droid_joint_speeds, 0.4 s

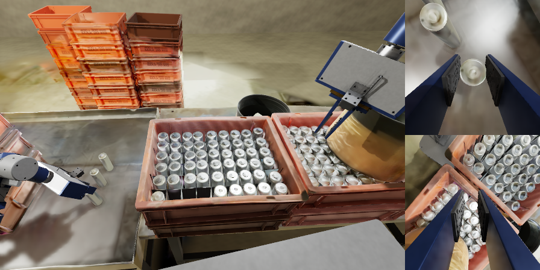R joints 21 34 7 -91 118 106 -81, 379 -356 411, -6 27 -96, 82 56 11, 16. L joints -107 -80 109 -104 -22 96 16, 555 329 70, 27 -23 -93, -64 -77 0, 30. Torso joints 548. Base. Head -12 46. Camera 118 -11 721, 69 -14 -71, -20 -98 1

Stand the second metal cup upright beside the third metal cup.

[0.00, 0.00, 0.00, 0.00, 0.00, 0.00, 0.00, 0.83, 0.00, 0.00, 0.00, 0.01, 0.00, -0.01, 0.00, 0.68, 0.000, 0.000, 0.000, 0.000, 0.00, 0.00]
